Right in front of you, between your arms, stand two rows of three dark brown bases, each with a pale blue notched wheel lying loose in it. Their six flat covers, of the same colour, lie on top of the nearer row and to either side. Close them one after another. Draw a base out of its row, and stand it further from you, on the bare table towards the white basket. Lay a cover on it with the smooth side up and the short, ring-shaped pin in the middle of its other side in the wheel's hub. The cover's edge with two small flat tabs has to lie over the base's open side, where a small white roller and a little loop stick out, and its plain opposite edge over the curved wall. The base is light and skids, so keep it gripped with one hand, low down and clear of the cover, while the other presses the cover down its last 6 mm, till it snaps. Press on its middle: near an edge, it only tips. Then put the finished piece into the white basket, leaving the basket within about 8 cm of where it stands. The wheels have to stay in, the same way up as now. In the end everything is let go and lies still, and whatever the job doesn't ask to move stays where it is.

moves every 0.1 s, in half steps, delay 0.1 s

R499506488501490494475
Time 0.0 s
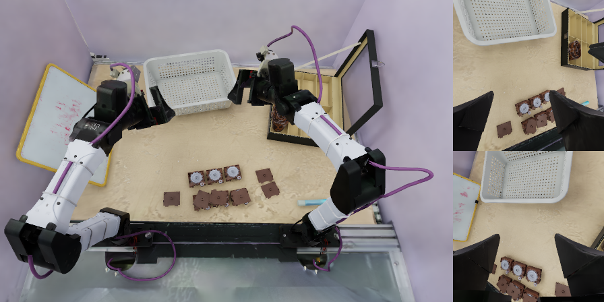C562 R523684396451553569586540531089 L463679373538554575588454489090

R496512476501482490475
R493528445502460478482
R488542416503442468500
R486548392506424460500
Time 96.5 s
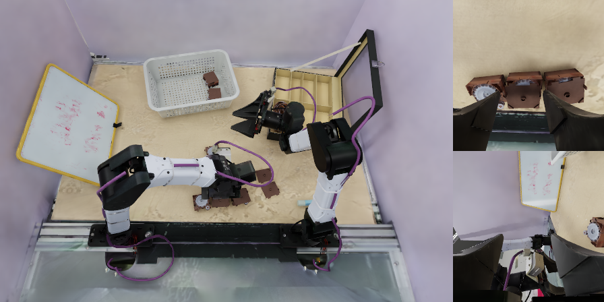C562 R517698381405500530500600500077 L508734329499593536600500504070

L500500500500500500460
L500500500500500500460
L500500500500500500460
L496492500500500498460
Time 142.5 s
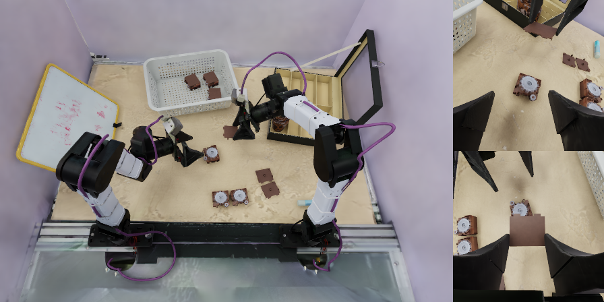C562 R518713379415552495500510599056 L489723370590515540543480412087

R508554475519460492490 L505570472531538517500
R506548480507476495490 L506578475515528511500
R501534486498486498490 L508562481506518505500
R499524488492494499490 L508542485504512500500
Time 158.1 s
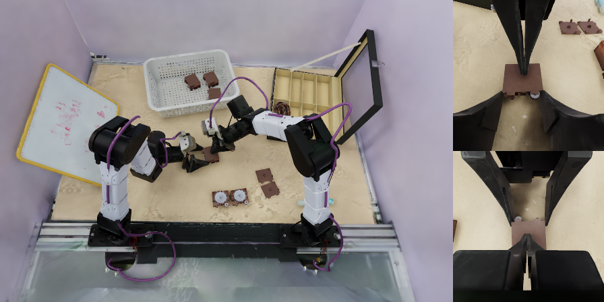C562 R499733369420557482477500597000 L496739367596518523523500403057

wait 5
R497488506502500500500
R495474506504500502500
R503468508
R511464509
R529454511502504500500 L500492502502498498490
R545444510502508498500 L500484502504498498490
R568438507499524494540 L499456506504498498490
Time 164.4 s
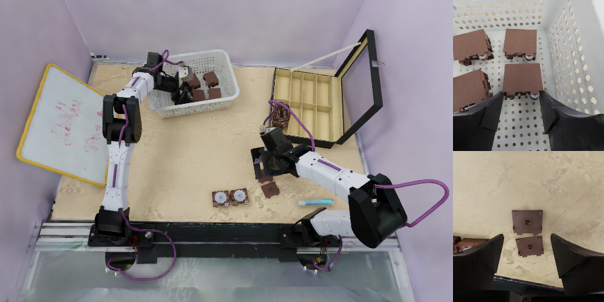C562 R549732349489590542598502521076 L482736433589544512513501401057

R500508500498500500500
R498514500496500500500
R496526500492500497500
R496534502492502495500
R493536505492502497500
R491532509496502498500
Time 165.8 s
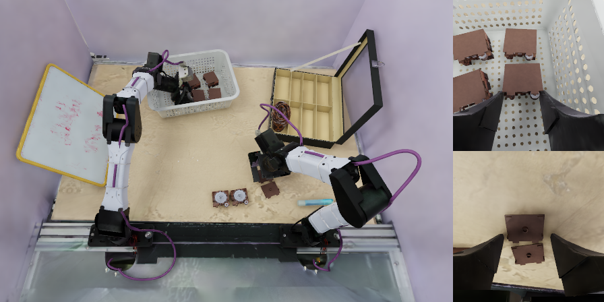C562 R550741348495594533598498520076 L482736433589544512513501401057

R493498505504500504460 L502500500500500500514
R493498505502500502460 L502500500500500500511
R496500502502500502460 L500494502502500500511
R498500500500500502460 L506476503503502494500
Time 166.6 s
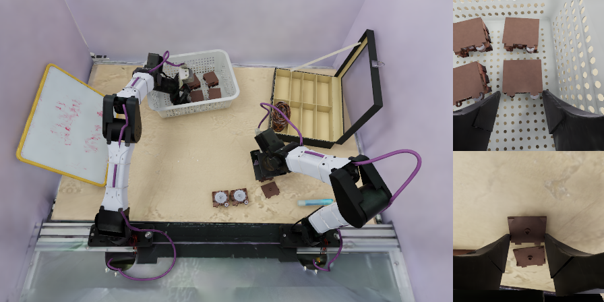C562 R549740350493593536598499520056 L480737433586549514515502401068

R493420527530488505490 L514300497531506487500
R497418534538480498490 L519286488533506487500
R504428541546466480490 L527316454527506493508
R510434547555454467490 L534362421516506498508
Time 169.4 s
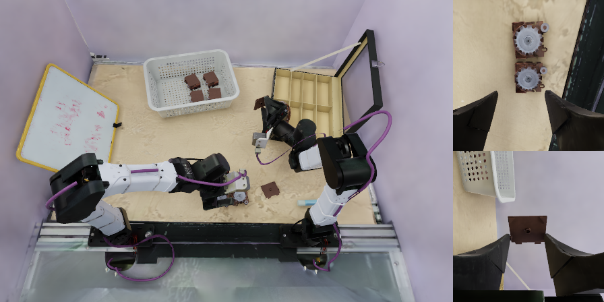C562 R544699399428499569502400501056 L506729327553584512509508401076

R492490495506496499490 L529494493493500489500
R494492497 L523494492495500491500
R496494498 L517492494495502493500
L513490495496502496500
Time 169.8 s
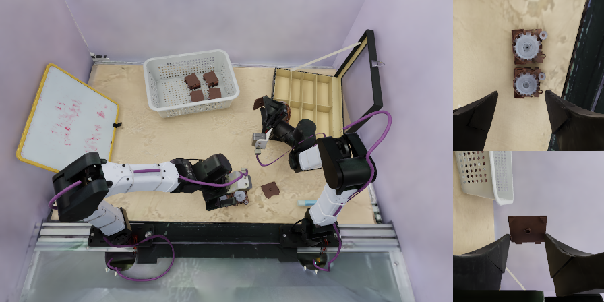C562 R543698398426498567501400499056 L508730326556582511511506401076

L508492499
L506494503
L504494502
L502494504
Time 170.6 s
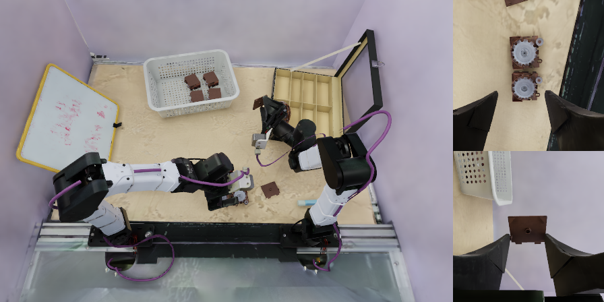C562 R543698398426498567501400498056 L510728326557581509510504401076

L496502502
L496502500
hold
hold
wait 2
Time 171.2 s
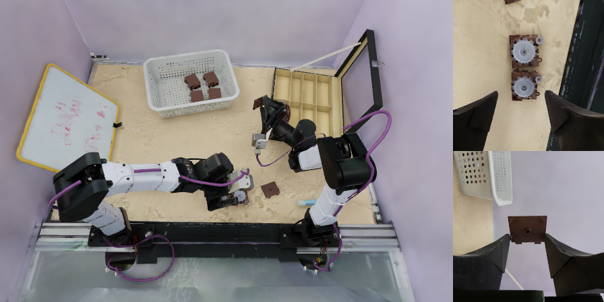C562 R543698398426498567501400498056 L510729326557582509510504401076

L500504502
L500506502
L502518502500502504500
L502528500499504506500
L502540500497504510500
L506542503497504508500
L510538505497504506500
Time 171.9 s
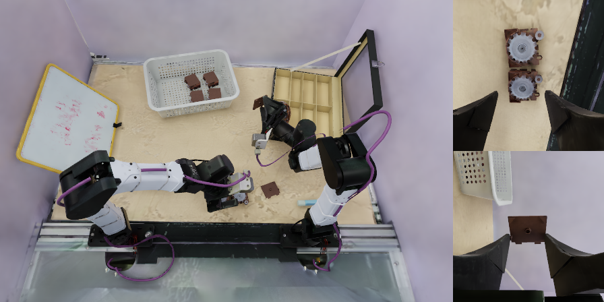C562 R543698398426498567501400498056 L508734325551586507510502400076

L512534503498504504500
L514522503500504502500
L514514503
L514506503
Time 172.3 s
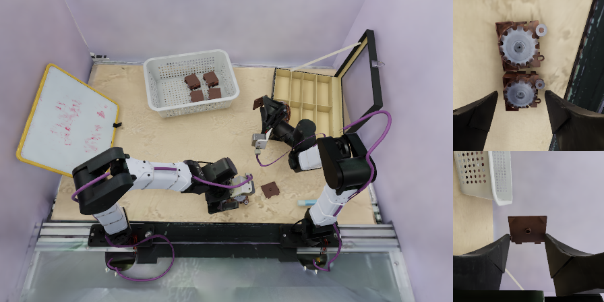C562 R543698398426498567501400498056 L508740325547588505509501400076

L512500503
L510500503
L510498503
L508500503
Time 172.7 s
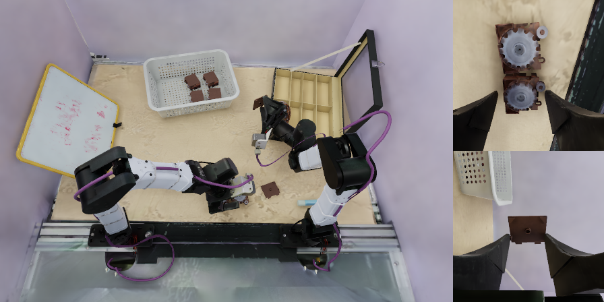C562 R543698398426498567501400498056 L509740325548588505509501400076

L508500503
L508500501500502498460
L504500498500502498460
L502500498498500500460
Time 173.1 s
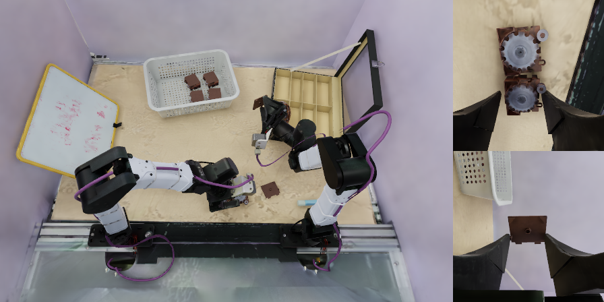C562 R543698398426498567501400498056 L510740326549587505508502400049

L500498500498500500460
L496492500500500498460
L494484497500500496460
L486462499503500490490
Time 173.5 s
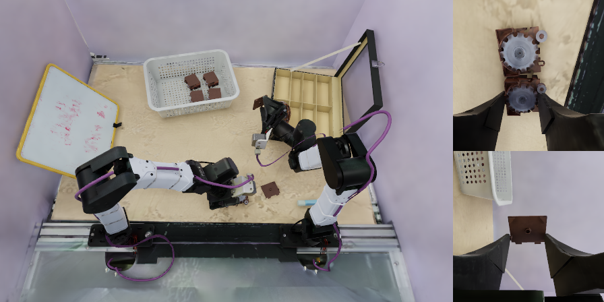C562 R543698398426498567501400498056 L510740325549587505508501400049

L480440500506500484490
L469424511508492481490
L456424522508482483490
L442450541501462494490
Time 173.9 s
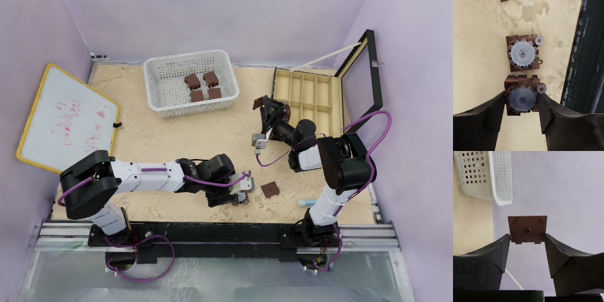C562 R543698398426498567501400498056 L510728327559580510509505401049

L435478550494444501490
L428504563489422511490
L425518571485408515490
L424520577485398515490
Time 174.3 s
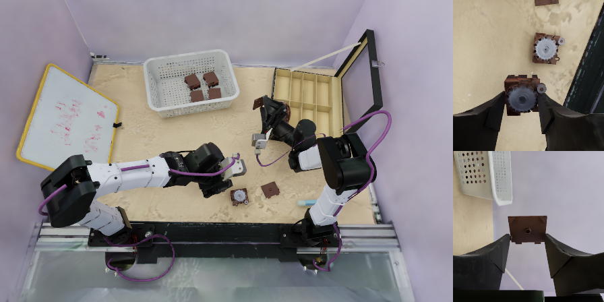C562 R543698398426498567501400498056 L504725335556580522535502406049

L426516581485394515490
L429516586487392513490
L431514586489390511490
L425518587493390509490
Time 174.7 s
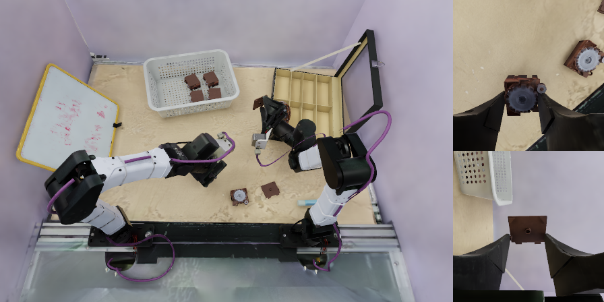C562 R543698398426498567501400498056 L496727347537585537573498432049

L421524585493390507490
L415530586497390508490
L413532586499390506490
L422534577501400506490
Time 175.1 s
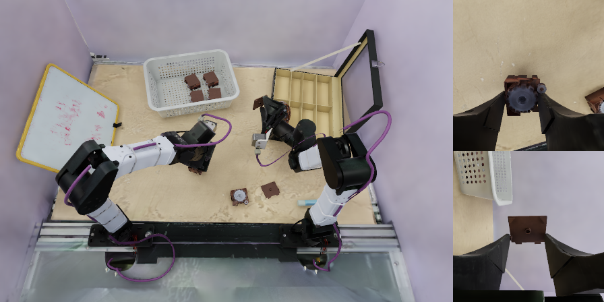C562 R543698398426498567501400498056 L487732359514588545596498474049

L429534568504410504490
L445532549506432505490
L457530534506450505490
L470520521508468505490
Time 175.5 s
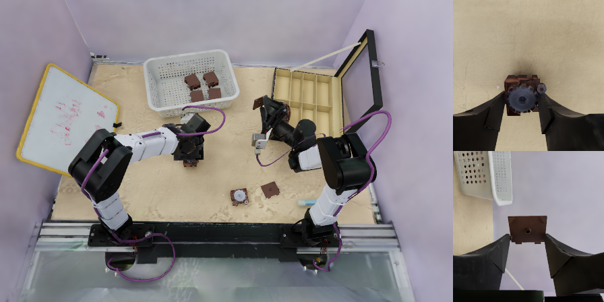C562 R543698398426498567501400498056 L481739367498589545600499506049

L478514518508478505490
R481500488500494500490 L479508514508484505490
R462500478500488500490 L475508510505486507490
R416500450498474500490 L473508505505486509522
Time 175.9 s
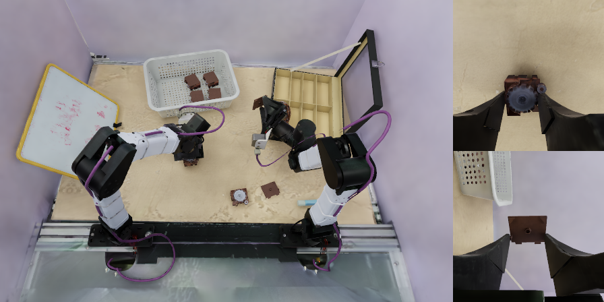C562 R542698398425498566501400498056 L481739368498588547599497510049

R384498429500464500490 L474508503503488508522
R364496415500458500490 L472498503505488507521
R358494410502456500490 L472490501507488507500
R390494429502466500490 L474466501510490499500
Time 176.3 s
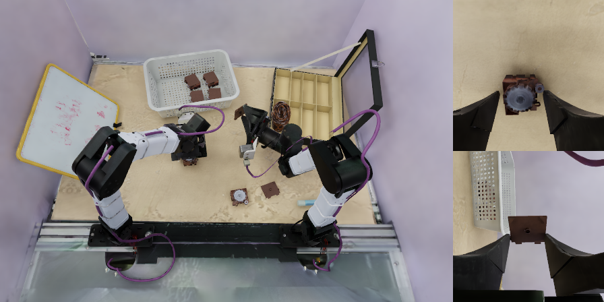C562 R520699385412499548501400500056 L481739369497588548599497512070

R418494450502476500490 L476442500515490493500
R462494480502488500490 L484416502514490475508
R484494498 L492402503514490459508
R495494508 L502402504506492440506
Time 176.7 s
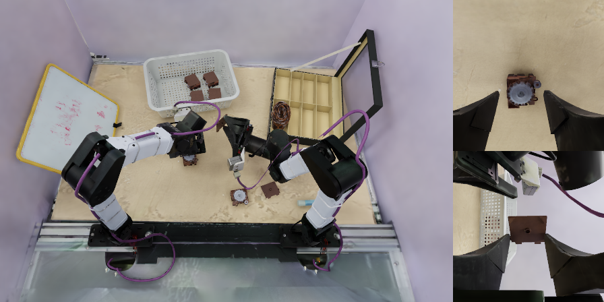C562 R510699378407498538502400500056 L480728371504583555598486514077

R497494510 L514406501499494426500
R497494510 L532402505494498413500
R499494510 L544396504493502405500
R499494510 L552390505493506401500
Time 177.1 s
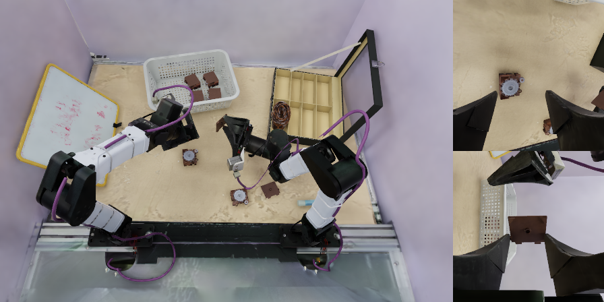C562 R509698378407498537502400499056 L481713375530576557585452519078

R499498506 L556386503496508399500
R502502504 L560392504498520399500
R502504502 L564398504501528402500
R502504502 L566420508507544404500
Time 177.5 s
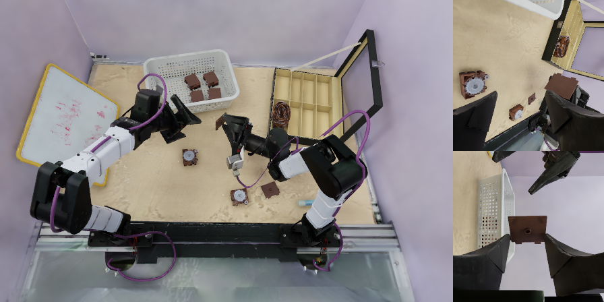C562 R509698379407498537502400499056 L486699378562556556556419518078

L567442511511554409500
L562478508514560415500
L554494501518560419500
L539488492523550432500
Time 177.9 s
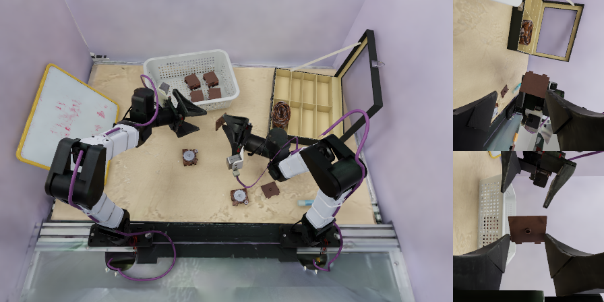C562 R509698379407498537502400499056 L494701383588526540523404512078

L527474487525540444500
L512458481526528462500
L502452480522518476500
L498452482519512486500
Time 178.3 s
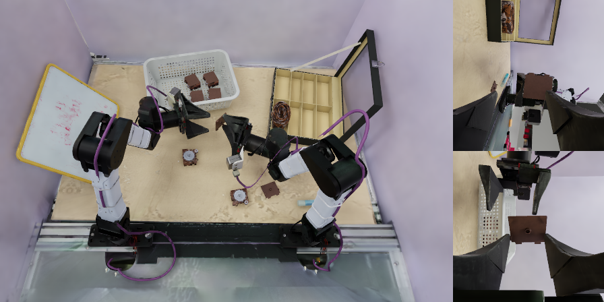C562 R509698379407498537502400499056 L498702383596505528504400505078

L497466488513508491500
L497478492507504495500
L497486494
L496490496
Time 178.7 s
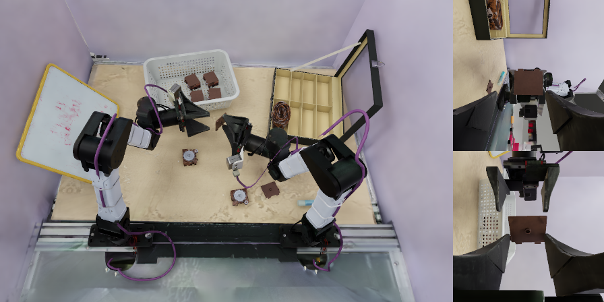C562 R509698379407498537502400499056 L498698382597500525500400500078

L496494498
L496496498
hold
hold
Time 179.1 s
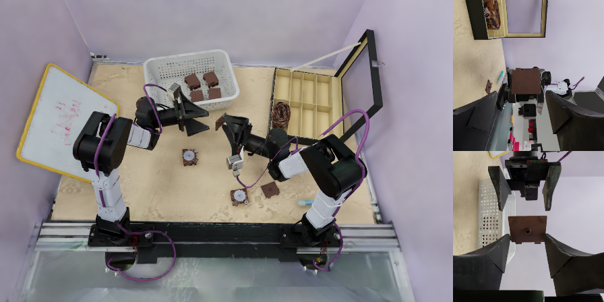C562 R509698379407498537502400499056 L498698382597500525500400499078

hold
L506498497
L511498495500502500500
L525498492
L537498488498504498500
L546498486
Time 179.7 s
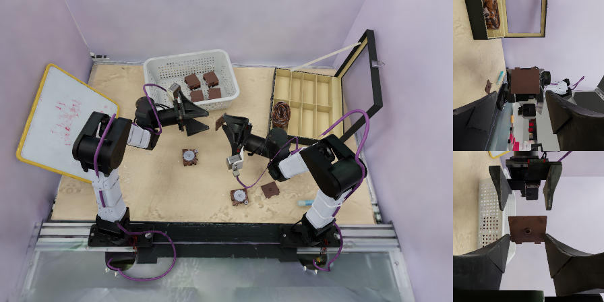C562 R509698379407498537502400499056 L498697381597499524500400499078

L552496485
L543498492
L534500499
L522500504
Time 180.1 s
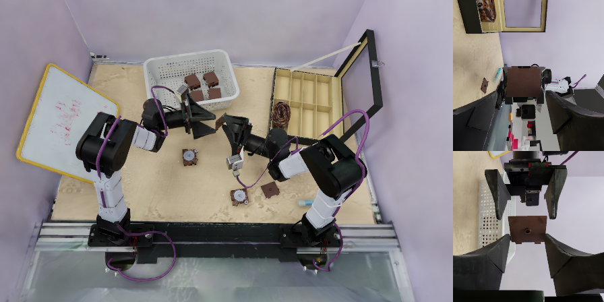C562 R509698379407498537502400499056 L504697378598499521499400500078

L515500508
L511500507
L512500505
L512500505
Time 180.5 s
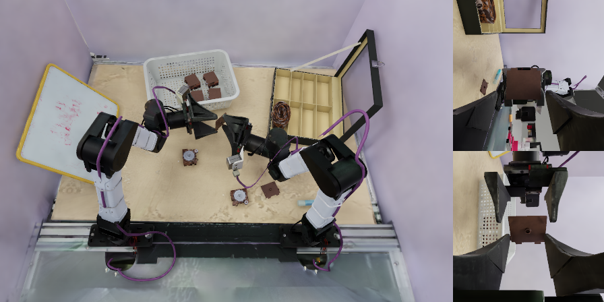C562 R509698379407498537502400499056 L505697378597499522499400500078

L512500505
L510500503500498500460
L508500503500498500460
L504500504500498500460
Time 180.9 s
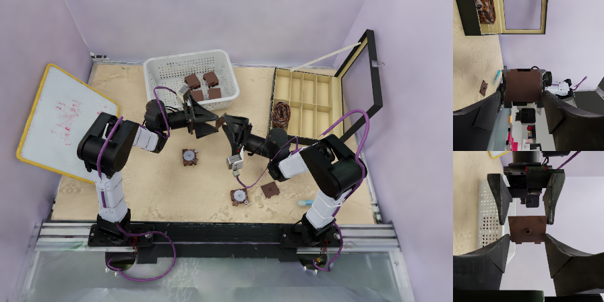C562 R509698379407498537502400499056 L506697378597499523499400500056

L504500504500500500460
R500500500500502500524 L502500504500500500460
R500500502500502500524 L502500504500500500460
R502500502500502500522 L502500504
